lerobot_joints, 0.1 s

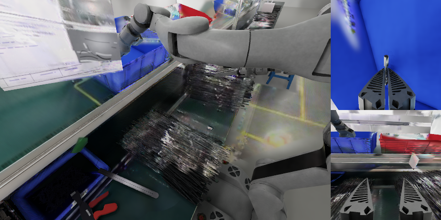R joints -127 4 8 -163 5 -16 7, 357 -262 384, 94 0 -35, 0 -100 1, 119. L joints -34 17 85 -63 27 43 -58, 859 133 474, 73 15 -67, -68 19 -70, 7. Base. Camera 150 665 818, 42 -64 -64, -84 -55 0
{"right_j1.pos": -127.0, "right_j2.pos": 4.2, "right_j3.pos": 8.3, "right_j4.pos": -163.0, "right_j5.pos": 4.5, "right_j6.pos": -16.4, "right_j7.pos": 6.5, "right_grip.pos": 99, "left_j1.pos": -33.9, "left_j2.pos": 17.2, "left_j3.pos": 84.6, "left_j4.pos": -63.3, "left_j5.pos": 26.6, "left_j6.pos": 42.9, "left_j7.pos": -57.5, "left_grip.pos": 6, "forward.pos": 0.0, "left.pos": 0.0, "turn_left.pos": 0.0}

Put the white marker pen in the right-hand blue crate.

{"right_j1.pos": -127.0, "right_j2.pos": 4.2, "right_j3.pos": 8.3, "right_j4.pos": -163.0, "right_j5.pos": 4.5, "right_j6.pos": -16.4, "right_j7.pos": 6.5, "right_grip.pos": 99, "left_j1.pos": -34.1, "left_j2.pos": 14.0, "left_j3.pos": 86.5, "left_j4.pos": -58.6, "left_j5.pos": 27.6, "left_j6.pos": 41.6, "left_j7.pos": -57.9, "left_grip.pos": 0, "forward.pos": -0.3, "left.pos": 0.1, "turn_left.pos": 0.0}
